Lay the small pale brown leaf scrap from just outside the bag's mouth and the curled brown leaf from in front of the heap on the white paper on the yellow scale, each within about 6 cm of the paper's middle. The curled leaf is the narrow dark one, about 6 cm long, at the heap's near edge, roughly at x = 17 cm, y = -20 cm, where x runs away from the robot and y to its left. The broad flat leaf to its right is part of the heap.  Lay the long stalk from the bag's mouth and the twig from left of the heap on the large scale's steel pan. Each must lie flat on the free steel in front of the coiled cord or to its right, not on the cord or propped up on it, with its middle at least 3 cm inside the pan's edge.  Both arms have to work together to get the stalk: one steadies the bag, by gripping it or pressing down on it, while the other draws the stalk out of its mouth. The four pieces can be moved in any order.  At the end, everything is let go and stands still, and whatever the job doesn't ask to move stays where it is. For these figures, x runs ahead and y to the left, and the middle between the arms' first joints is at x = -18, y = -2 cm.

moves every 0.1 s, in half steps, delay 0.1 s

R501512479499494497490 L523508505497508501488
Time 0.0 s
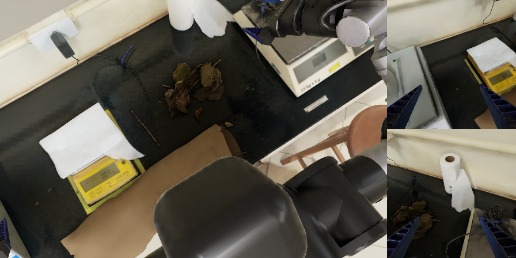C575 R542693378432557546558502582104e620669293 L384693251488559580599501515103e430659143

R501524456499490494490 L544516508497516501488
R503544422495484490474 L580528514494530501469
R503556401494478487479 L603534519493538503475
R504562387495474485468 L618538521492542502461
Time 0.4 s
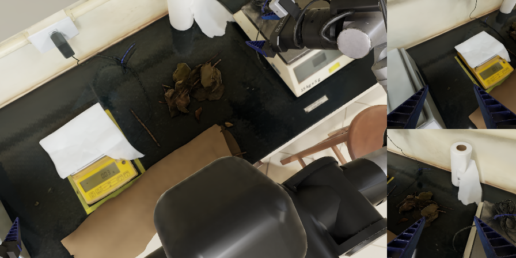C575 R542699367432562539550501587080e622671288 L395697253499561579600503499075e430659143

R505564385495472485478 L622540519492544502473
R506564384493474484467 L626540517492546502471
R507564382493474484477 L626540512492546502483
R510562381496474488481 L627540508491546504491
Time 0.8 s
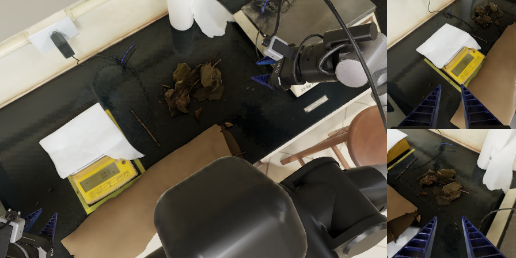C575 R543713344433571523532500595039e625675276 L420706256522566572595503468032e427659146

R514560382496474491492 L623540506491546504500
R517560381498474492500 L626540502492546502500
R517558381498474492500 L625540499492546502500
R517558381498476492500 L621540497491544504500
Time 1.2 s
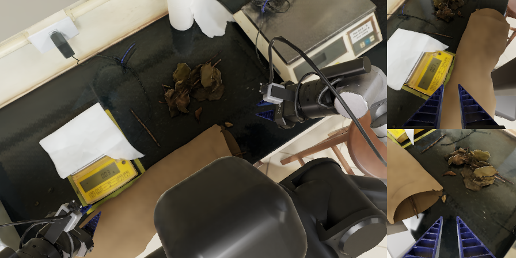C575 R546725320435576509513499599026e626678261 L445714257542571557579502439027e418652155

R519558382498476492500 L615538496491542504500
R510554408496482495500 L586540494494530501500
R500550432497488498500 L554546493496518502500
R491544457498494499500 L535554493494508501500e485692463
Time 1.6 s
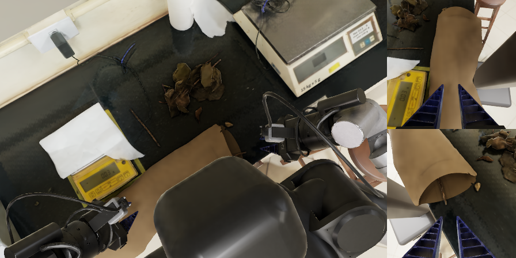C575 R549737300438579499498500600026e625678245 L465721258553573543562501421027e407630179

R487538471 L529546492e486772386
R491520488 L503528502e497760357
R496506495 L491520506501494506500e507732366
L484512507501492506500e514706375
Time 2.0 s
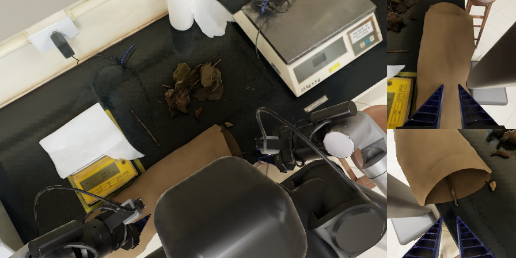C575 R548743295439579498497500600026e623680241 L472727256556573538558498418027e404632188

L483508504500494504500e519686385
L485506502500494504500e521668398
L485504502500494504500e522652408
L491502499e522636419
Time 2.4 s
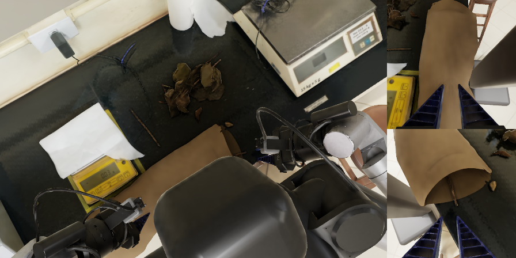C575 R548743295439579498497500600026e623680241 L471728257554574540560500420027e403640182

Le519626432
Le518624436
Le518624436
Le518624436
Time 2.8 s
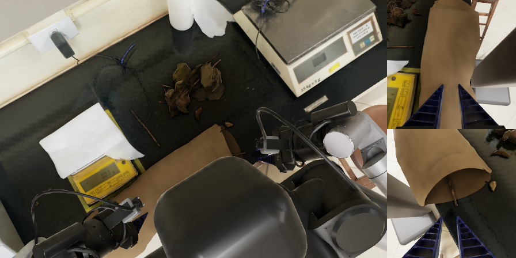C575 R548743295439579498497500600026e623680241 L470728257553574540560500420027e403642181

R497500501502500501494 L501502498
R493502503502500501494 L500506500
R492502502 L500508500
R492502502 L500506500
R493502503e510490518 L499506502
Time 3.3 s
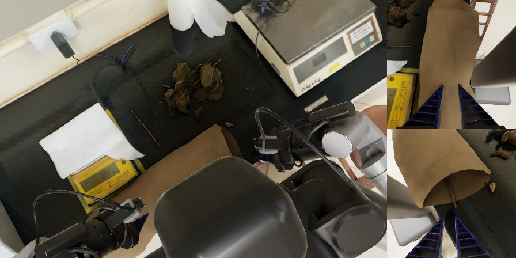C575 R547743295438579498497500600020e623680242 L470729257553575540560500420027e403642181

R491502504e512486522 L499506502e498492511
R493504500 L497506501e498488511
R494502501 L496504502
R493502503 L495504504
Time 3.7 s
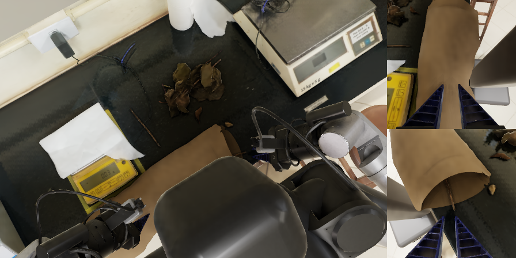C575 R545744296438579498497500600020e624679244 L470730257553575540560500420027e403642183

R493504503 L498506503
R492504505e507492519 L498506503
R493502503e509488520 L499504502
R494502501 L499506502e498490511
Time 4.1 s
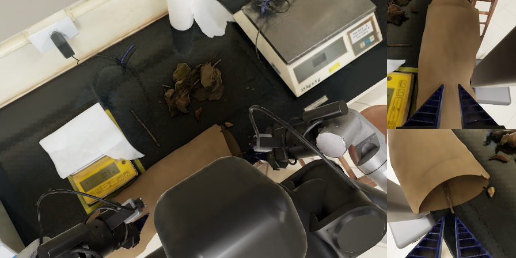C575 R543744297438578498497500600020e625679246 L470731257553575540560500420027e403642183

R494502501 L499508502e499490513
R491502504 L496506502
R493502503 L496504502
R493502503e507492519 L498504503
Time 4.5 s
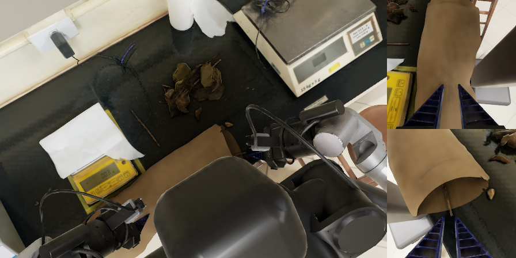C575 R542745297438578498497500600020e625679249 L470733257553575540560500420027e402641185

R493504503e508490521 L498506503
R494504501 L499506502
R494502501 L499506502
L499506502
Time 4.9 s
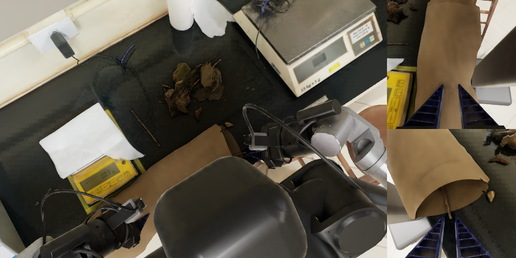C575 R541745298438579498497500600020e626678251 L470734257553575540560500420027e402642185

L497508501
L497508501
L500500500
L500500500
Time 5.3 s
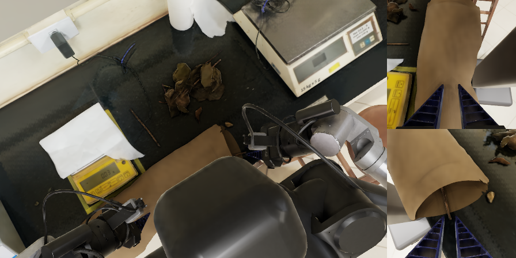C575 R540745298438579498497500600020e626678251 L470734257553574540560500420027e402642186

hold
hold
L499502502
L499506502
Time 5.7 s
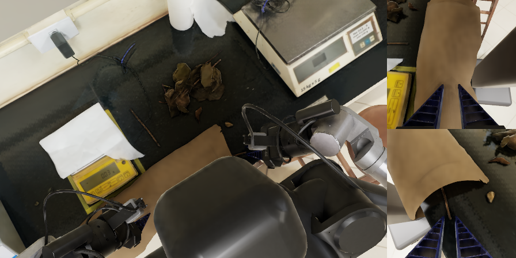C575 R540745298438579498497500600020e626678251 L471734257553574540560500420027e402643186

L497506501
L497504498
L497504498
L497504498
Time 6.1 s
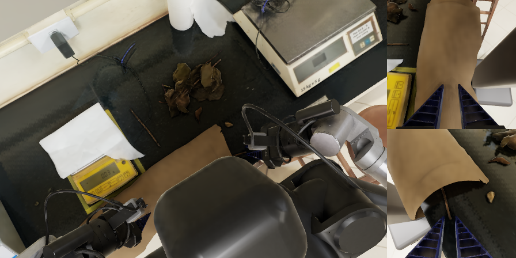C575 R540745298438579498497500600020e626678251 L471735257553574540560500420027e402643186

L497504498
L497504498
L497504498
L497504498
R498506499 L497504498
R497510498 L497504498
R498510499 L497504498
R497510501 L497504498
R497512501e503494507 L497504498
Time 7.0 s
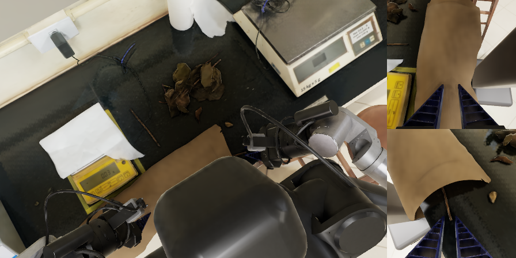C575 R540747298438579498496500600020e626679252 L471735257553574541560500420027e402643186

R497508498e506490509 L497504498
R500512496 L497504498
R499514497 L497502498
R498510499 L497502498
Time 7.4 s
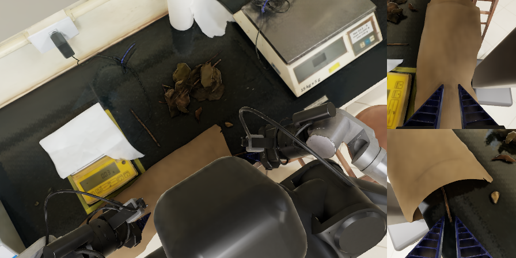C575 R539749298438579498496500600020e626678253 L471735257553574541560500420027e402643186

R498508499 L497504498
R500508500e505488510 L498504499
R500508500e508486514
R501510498
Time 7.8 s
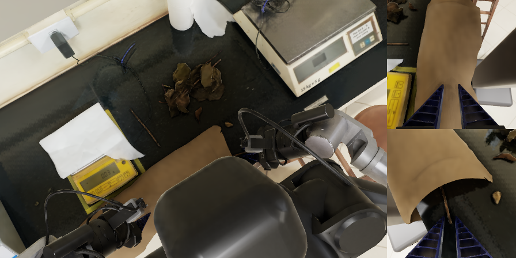C575 R539751298438578498497499600020e626678254 L471735257553574541560500420027e402643186

R501508498
R500506500
R500506500
R500506500e506488513
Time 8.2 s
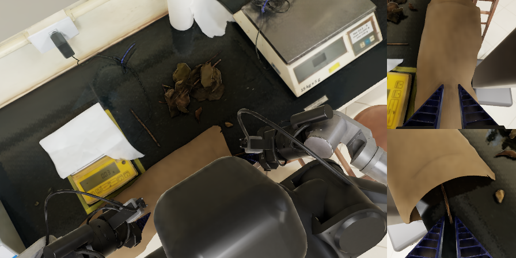C575 R539752297438579498496500600020e627677255 L471735257553574541560500420027e402643186

R500500500
R500500500
R500498500
hold
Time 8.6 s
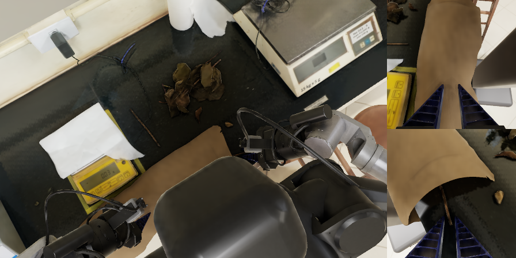C575 R539752298438578498497500600020e627676256 L471735257553574541560500420027e402643186

hold
Re498506492
R500500500502500501479
R497500501502500501479
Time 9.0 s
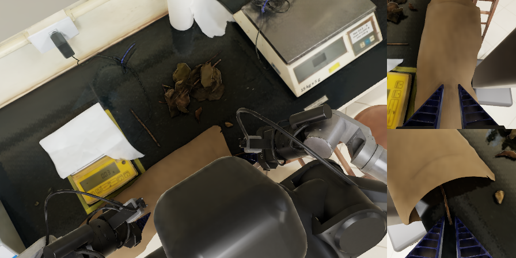C575 R539752298438579498497500600014e627676256 L471735257553574541560500420027e402643186

R500500500500500500492e505488508
Re505488510
R513496506
R527492517
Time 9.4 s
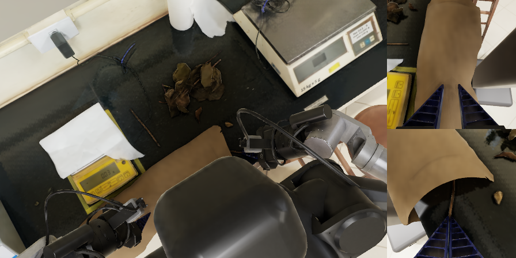C575 R539752298438578498496499600004e628675257 L471735257553574541560500420027e402643186

R549492539500506500496
R558492550500512500496
R565486566501520498496e512462500
R565478573501526498496e509466501
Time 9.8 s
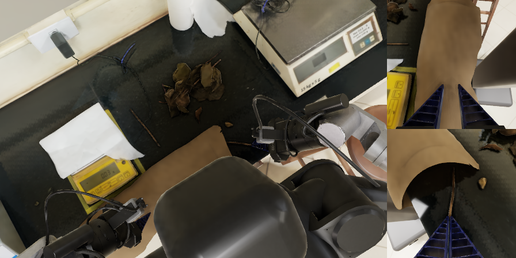C575 R548749305437578501501500600004e629670256 L471735257553574541560500420027e402643186

R558470581501534498496
R551466581501540498496
R535472561501530498496
R525480544503520499496
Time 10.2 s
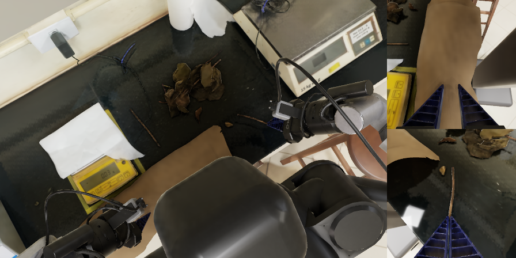C575 R558743319439578515525500597004e630666255 L471735257553574541560500420027e402643186

R511490523502510501496
R504496509
R500498504
R500498504
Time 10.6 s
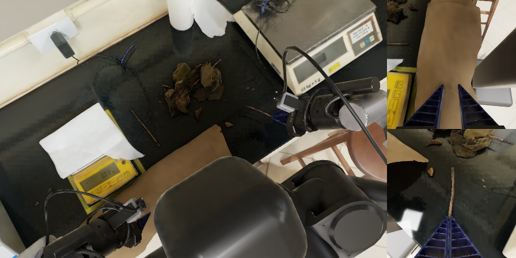C575 R560741323440578519531500595004e630665255 L471735257553574541560500420027e402643186

hold
hold
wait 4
R510484514500508500496 L487484506
R516466527500516500496 L477466514
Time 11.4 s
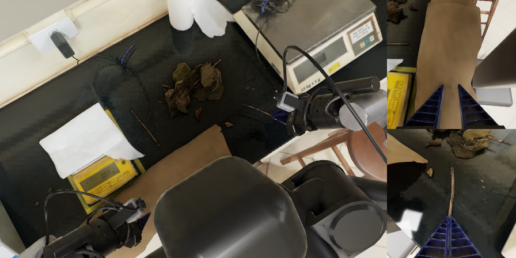C575 R561741324441578520533500595004e630664255 L471734257554574540560500420027e402642185

R527440547501528498496 L450446532502494501500
R536420560501536498496 L429434539502488501500
R541410570501540498496 L398446536502468504500
R544410574501542498496 L383464529500454504500
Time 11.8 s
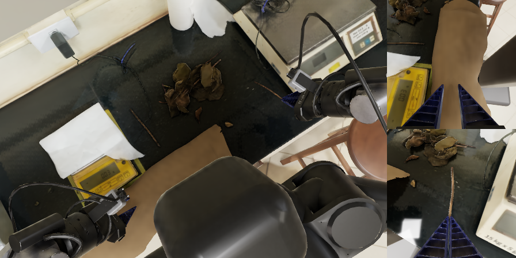C575 R567728335447578533554501584004e631660255 L459724262551575543566499425027e405635180

R552430586501544498496 L379474522498450503500
R565452596501546498496 L379474522498452503500
R572478603501546498496 L376474522499450502500
R572492603503544499496 L377474520499450502500
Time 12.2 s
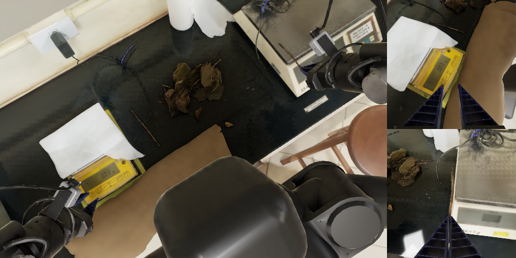C575 R579715353461578549579501562004e632654262 L435719266532577556588499453027e410629172

R572504603500544500496 L375474519498450503500
R571506605500546500496 L375474519498452503500
R564520605500534500496 L386476517498456503500
R555536602498522499496 L395478515498458503500
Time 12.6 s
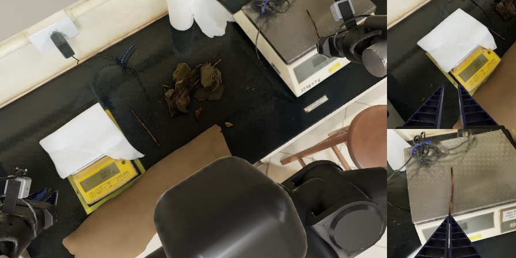C575 R593715375478578559594501534004e630650275 L410714269509578562599499487027e412627170

R544542581498516499496 L426484513499472502500
R532538562499510497496e478500555 L450488509499482502500
R519536530e486510531 L475494506500490500500
R506528513 L492494505
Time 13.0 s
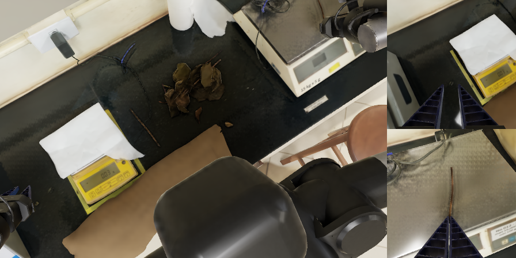C575 R601723390484578560597500525004e625648288 L396712271496579561600500506027e411627171

R501518503 L501496503
R500506500 L501496503
L499498502
L499498502
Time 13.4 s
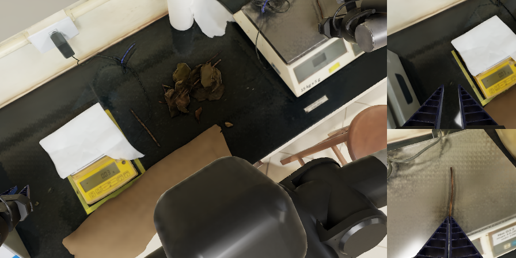C575 R601726391485578560597500524004e624648290 L396712271496579561600500507027e411627171

L499498502
hold
R500502500500500500514
R500502500500500500514
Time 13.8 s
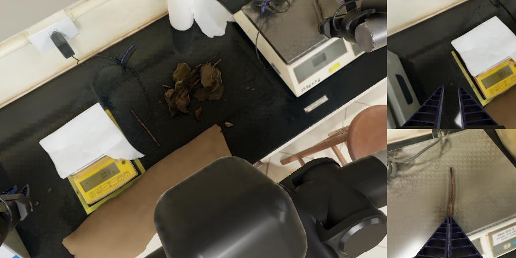C575 R601726391485578560597500524005e624648290 L396711271496579561600500507027e411627171

R500502500500500500510
hold
hold
hold
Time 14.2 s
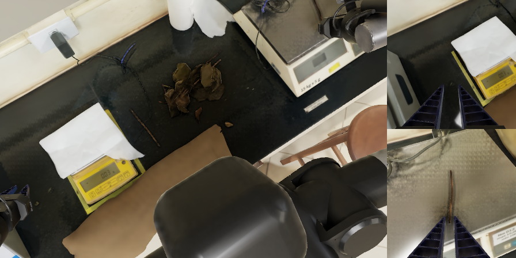C575 R601726391485578560597500524016e625649289 L396711271496579561600500507027e411627171

hold
R500498500
hold
R490478489500488500500
R479460477500476500500
R447460453500462500505
R420470427500450500505
R405486411500444500508
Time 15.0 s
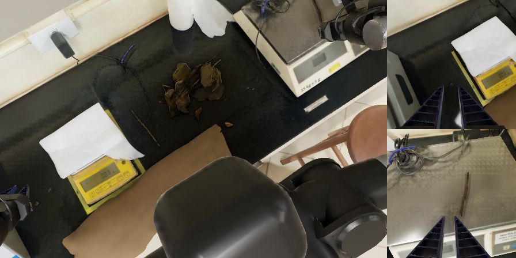C575 R594720384473579555589499545019e627650285 L396711271496579561600500507027e411627171

R401494409500444500505
R401498406498444499505
R401496406498442499500
R401498406498442499500
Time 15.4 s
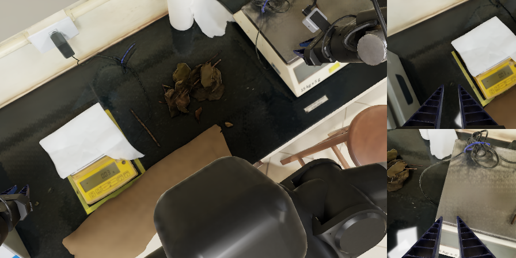C575 R574719365454579539563498577027e629654279 L396711271496579561600500507027e411627171

R401498406498444499500
R402512407499442497500
R405524406499440497500
R410548409498440499500e484506542
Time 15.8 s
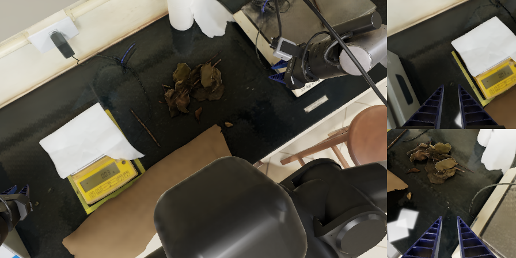C575 R554720346443580517526498597028e628654282 L396711271496579561600500507027e411627171

R413564416498440499500e477508556
R420576420497442498500
R425580423498442496500
R442576438498452496500
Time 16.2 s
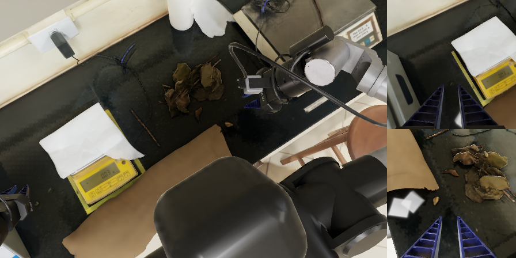C575 R536734329442581491482498598028e623657292 L396711271496579561600500507027e411627171

R452568452498460499500e461586532
R470556472497480501500e475578510
R484544488
R497524498
